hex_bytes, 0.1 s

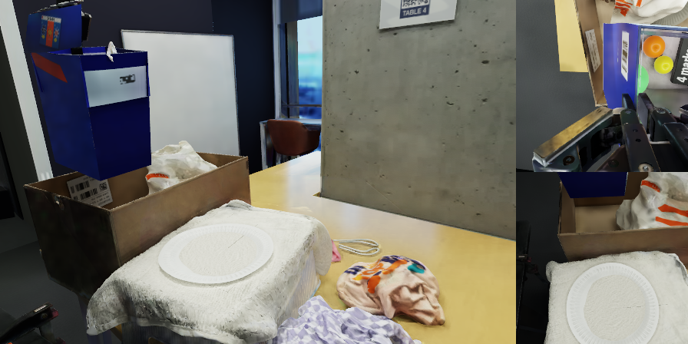R -414 -81 758, -10 99 12, 76 16 -64, 11. Camera 481, -1 27 96, 100 4 0

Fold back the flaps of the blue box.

809801809800800800FFE
